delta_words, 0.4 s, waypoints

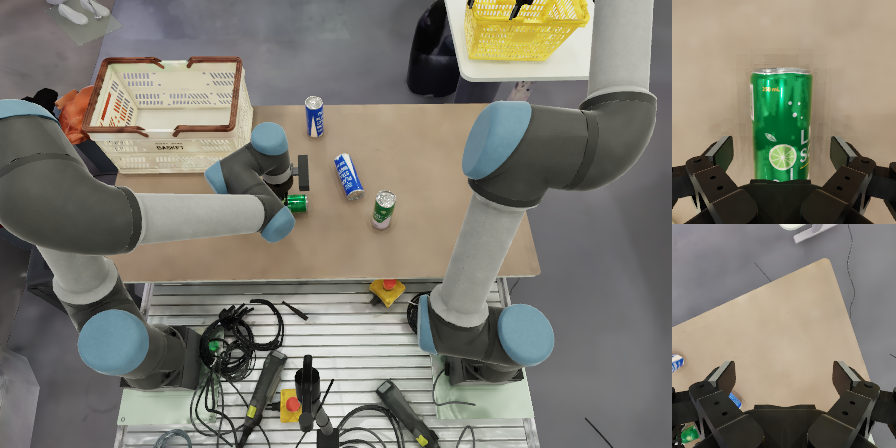R 354 622 833, -1 100 -1, 92 0 -38, 85. L -139 1005 548, 0 100 -1, 7 -1 -100, 85. Camera 1045, 1 90 43, 100 -1 0

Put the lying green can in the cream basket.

R tipaway 0 open 1 L down 12 tipaway 0
